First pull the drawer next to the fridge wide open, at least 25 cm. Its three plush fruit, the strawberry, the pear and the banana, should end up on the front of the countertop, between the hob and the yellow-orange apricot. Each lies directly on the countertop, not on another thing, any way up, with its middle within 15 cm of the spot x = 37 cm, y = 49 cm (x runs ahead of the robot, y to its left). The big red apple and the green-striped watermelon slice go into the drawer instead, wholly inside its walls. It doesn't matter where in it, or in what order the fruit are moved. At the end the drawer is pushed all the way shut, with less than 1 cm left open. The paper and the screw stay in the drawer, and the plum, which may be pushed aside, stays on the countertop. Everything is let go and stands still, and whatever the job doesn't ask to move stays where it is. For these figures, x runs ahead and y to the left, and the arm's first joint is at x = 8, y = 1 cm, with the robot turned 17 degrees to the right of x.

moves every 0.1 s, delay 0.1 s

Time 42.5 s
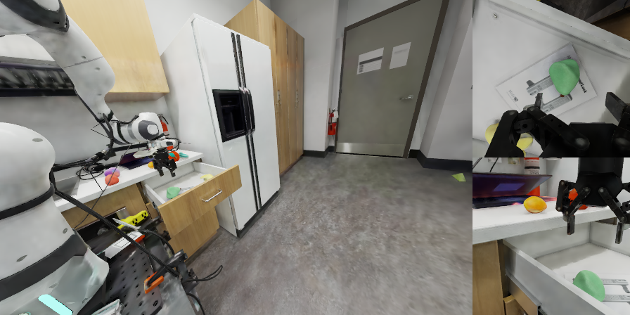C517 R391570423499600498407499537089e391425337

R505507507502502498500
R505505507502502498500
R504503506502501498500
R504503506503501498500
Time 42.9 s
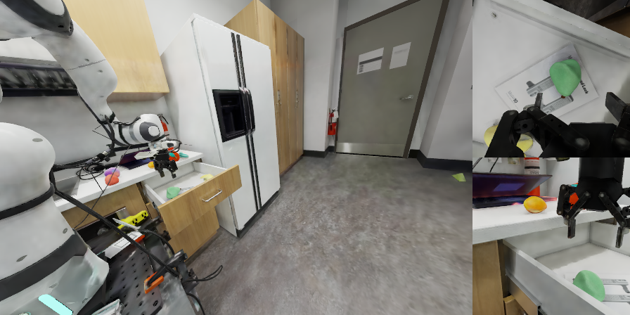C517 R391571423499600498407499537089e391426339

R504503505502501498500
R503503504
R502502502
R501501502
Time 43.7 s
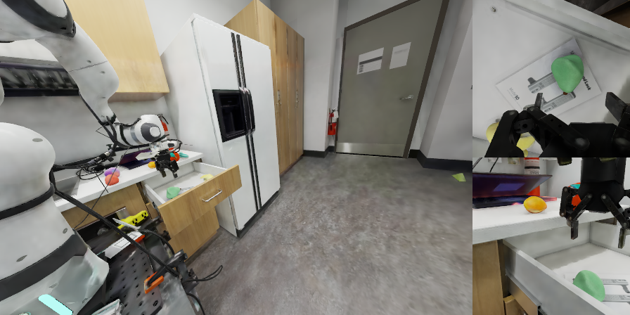C517 R393572424500600500408500538089e391427340

hold
R497511496
R496523493
R495535490
R495542488
R497545490
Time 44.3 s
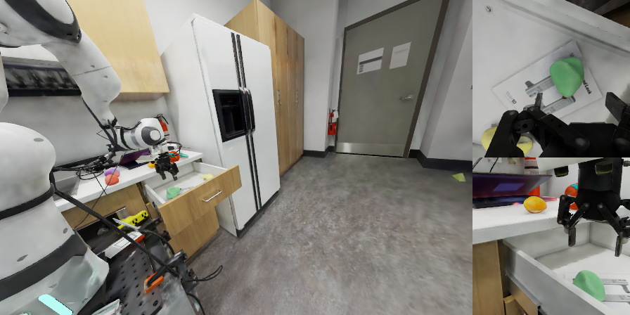C517 R391579423500600500408500538089e391429344

R498545492
R500540495
R500537497
R500528500
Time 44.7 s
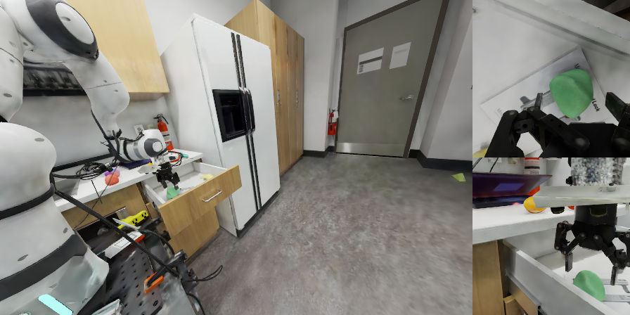C517 R391590421500600500407500538089e391434351

R500521502
R500512503
R501505503
R501501502
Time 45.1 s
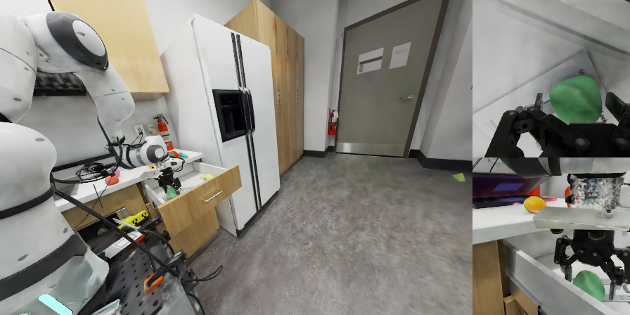C517 R390597421500600499407500538089e391438356

hold
R500499500501501500460
R500500500501501500460
R500500499500500500460
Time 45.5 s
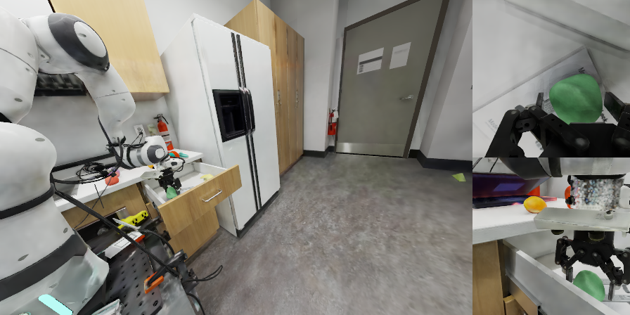C517 R391597422500600500408500538081e391439356

R500500498500500500460
R500500498500500500460
R500500498500500500460
R500500498500500500460
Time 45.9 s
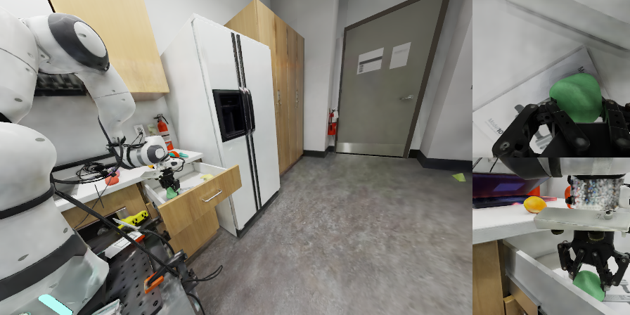C517 R391597422500600500408500538053e391439356

R500500498500500500460
R500500498500500500460
hold
hold
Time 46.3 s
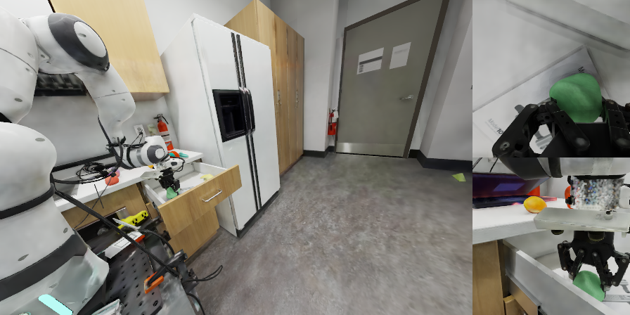C517 R391597422500600500408500538053e391438356

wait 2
R500484499
R500468499
R500444499
R500424498
R500420495
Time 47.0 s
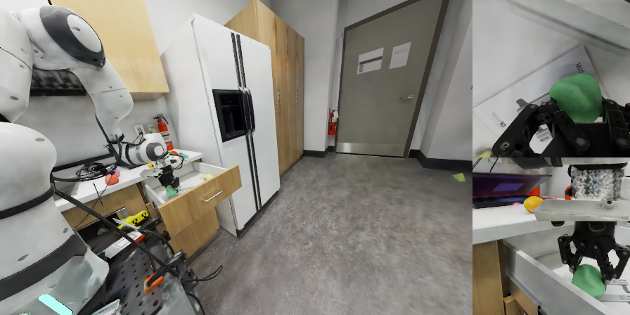C517 R391591423501600502408500538053e391435352

R499423492
R498446490
R497468489
R497485490498500502490
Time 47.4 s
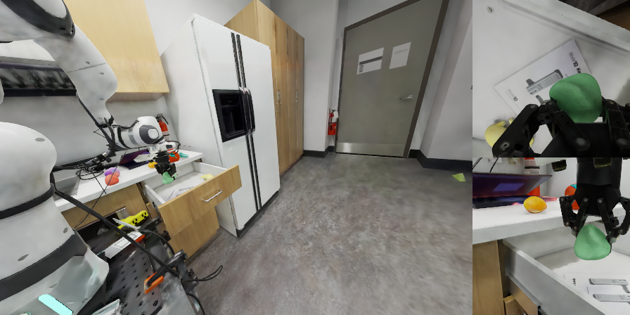C517 R391572423502600503408501538053e390426339

R497494492497500502490
R497496494497500502490
R497495496498500502490
R498494498
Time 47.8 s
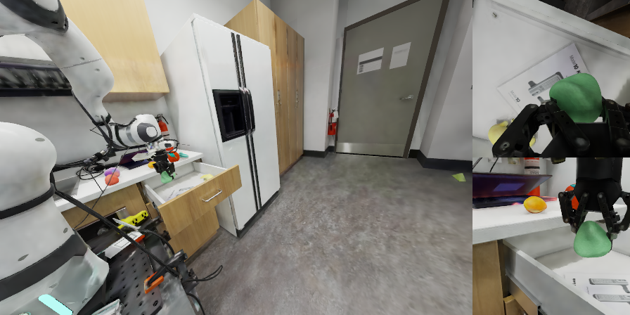C517 R391571422502600501408501538053e390425337

R499494500
R500495500
R500497501
hold
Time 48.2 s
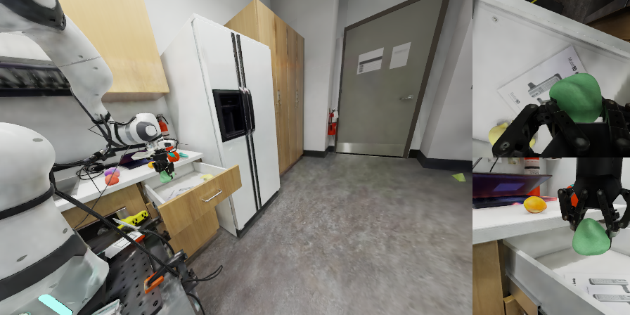C517 R391570421500600501408500539053e391424336

hold
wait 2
R491492494500498500490
R481482487500496500490
R468468477500494500490
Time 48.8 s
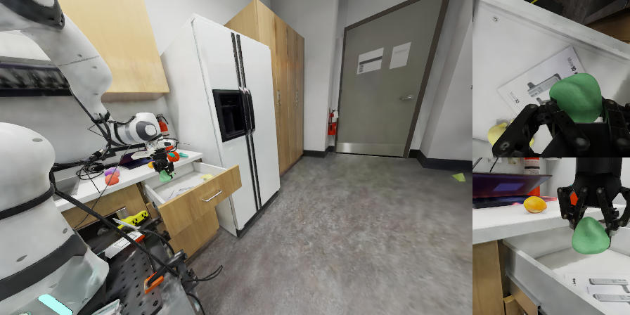C517 R389569421500600500407500537053e390423333

R458456467500492500490
R452448460501491500490
R450445456501491499490
R453448457502491499490
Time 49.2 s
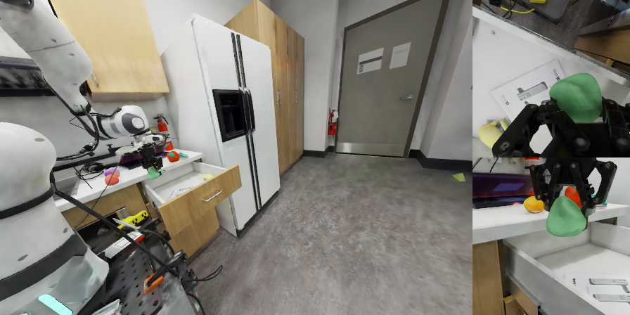C517 R375556413499600499404499528053e387419321

R457452459502492499490
R461461465502493499490
R464468470501494500490
R464475475501495500490
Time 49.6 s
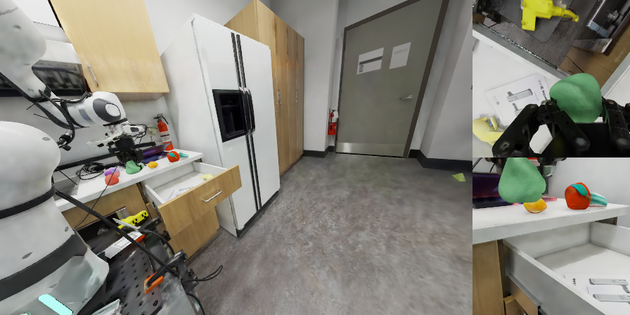C517 R363544404500600499402500519053e385417306

R463480479501496500490
R460484482501496500490
R457486484501496500490
R455489488501496500490
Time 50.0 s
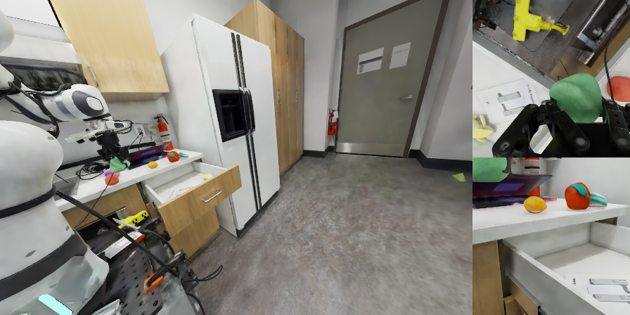C517 R352538398500600499401500512053e384416298

R453490491501496500490
R452493495501496500490
R451495497500497500490
R449499499500497500490
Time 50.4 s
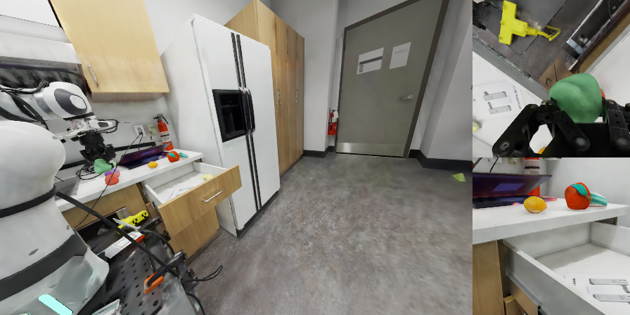C517 R339535395500600501400500505053e383417296

R448502501499497500490
R447505502499497500490
R447506503499496500490
R452516504499497500490
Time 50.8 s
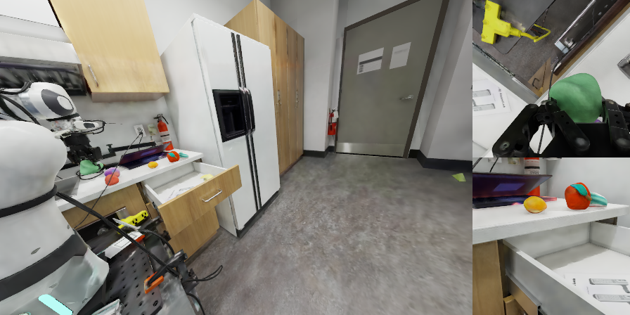C517 R324534393499600501400499499053e381417300

R457525505500497499490
R470536508
R479542510
R487539511
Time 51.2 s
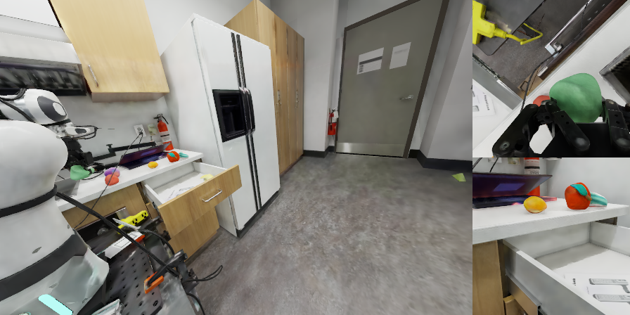C517 R314541391500600499400500494053e378418309

R490535511
R492530510503502501490
R493526510503502501490
R495522509503501501490
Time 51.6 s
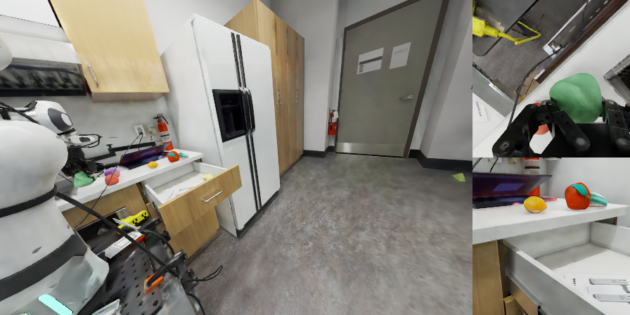C517 R312549392500600497400500495053e376419316

R496520508503501500490
R497518508504501500490
R497517508504502500490
R497517508504502500490
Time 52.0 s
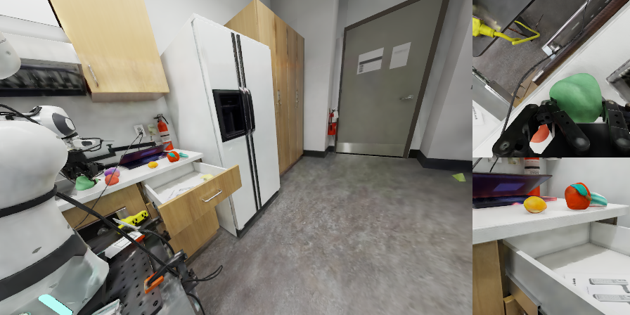C517 R312552392500600497400500494053e376420319

R498517508504502500490
R498515507504501500490
R498513507504501501490
R498510507504501501490
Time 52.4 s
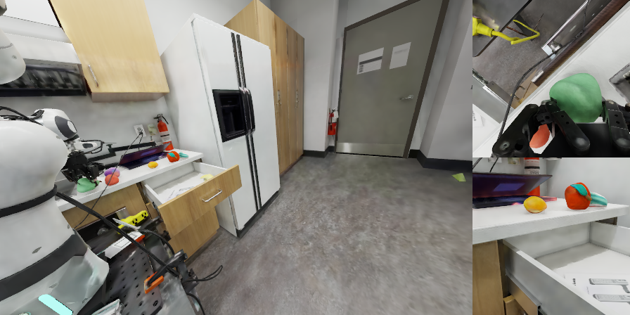C517 R312555392500600497400500494053e375420321

R498508507504501501537
R499507507504501500537
R499507507503501500537
R499507505503501500528
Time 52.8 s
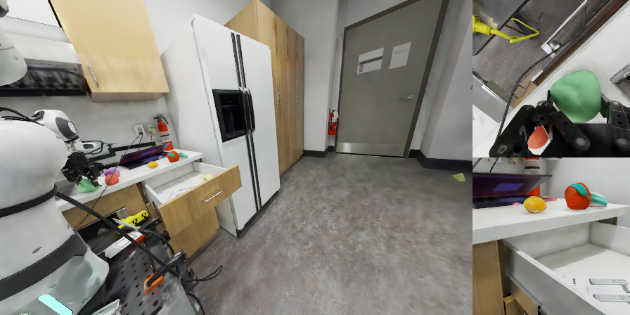C517 R312556393500600499400500495071e375420322

R498505503502501501518
R498503501501501500509
hold
hold
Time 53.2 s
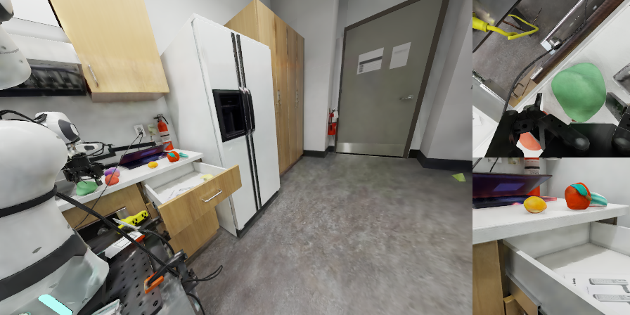C517 R312557394500600500400500496090e375421323

R499498500
hold
hold
hold
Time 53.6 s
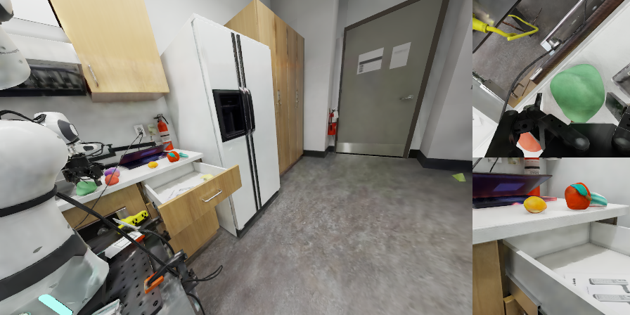C517 R311557394500600501400500496090e375421323

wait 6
R501485499
R501470499
R503447499
R505430497
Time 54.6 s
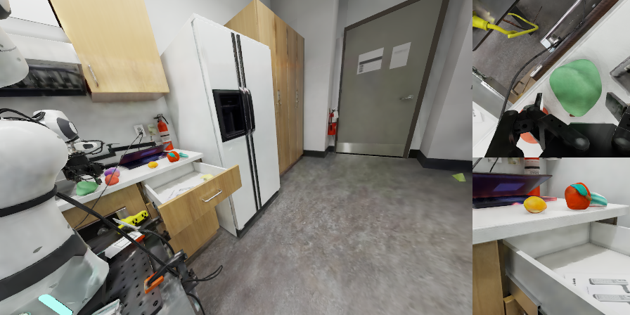C517 R311554395500600501400500496090e375420321

R517432497499498501500
R529442498499497501500
R541465500498496501500
R548484503497496501500
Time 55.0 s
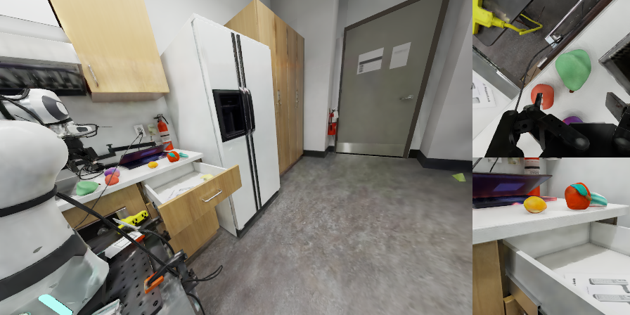C517 R315535397501600503400501495090e379417309

R551499503497496501500
R551506502497496502500
R550508502497496502500
R548507503498496502500
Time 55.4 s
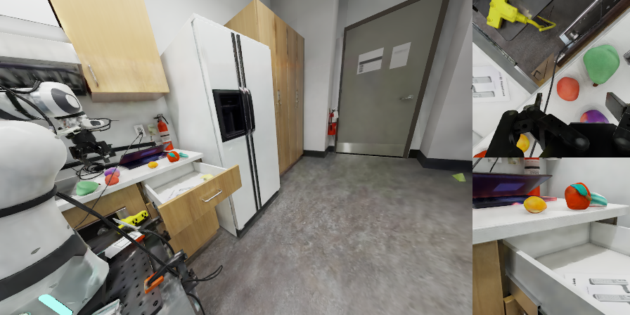C517 R330533400502600501400502492090e381417304

R547507506499496502500
R546507508500495503500
R545509511500495503500
R544510513501495503500
